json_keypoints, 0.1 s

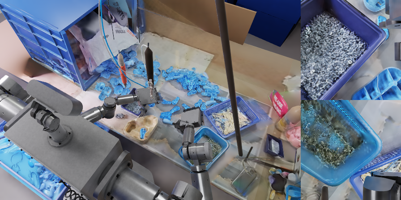R 485 -281 174, 2 -31 -95, -99 10 -6, 81, tips -59 -47 147, -84 -141 146, -59 -159 143, -6 -90 64. L 529 28 103, -4 25 -97, 97 -21 -9, 62, tips -57 75 134, -72 153 129, -41 159 128, -11 105 32. Camera -97 -384 1211, 49 31 -82, 52 -85 -1
{"right": {"points": [482.0, -243.7, 288.2, 535.1, -286.3, 177.1, 434.3, -276.4, 171.5], "thumb": [-58.7, -47.4, 146.8], "index": [-83.6, -140.8, 145.8], "middle": [-58.8, -158.9, 143.1], "ring": [-5.6, -89.9, 63.6]}, "left": {"points": [533.3, -2.0, 218.9, 568.9, 19.4, 99.1, 489.2, 36.4, 106.4], "thumb": [-56.9, 74.7, 134.3], "index": [-72.4, 152.6, 129.3], "middle": [-41.3, 159.1, 128.4], "ring": [-11.2, 105.1, 32.1]}}

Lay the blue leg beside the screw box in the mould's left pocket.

{"right": {"points": [482.0, -243.7, 288.3, 536.2, -286.5, 177.3, 433.4, -276.4, 171.5], "thumb": [-58.6, -47.9, 146.6], "index": [-83.3, -140.3, 145.7], "middle": [-58.7, -158.7, 143.1], "ring": [-5.6, -90.0, 63.9]}, "left": {"points": [492.6, 3.1, 201.9, 527.0, 26.7, 82.5, 448.6, 41.3, 89.6], "thumb": [-56.6, 74.3, 134.5], "index": [-72.2, 152.1, 129.2], "ring": [-11.2, 105.1, 32.4]}}
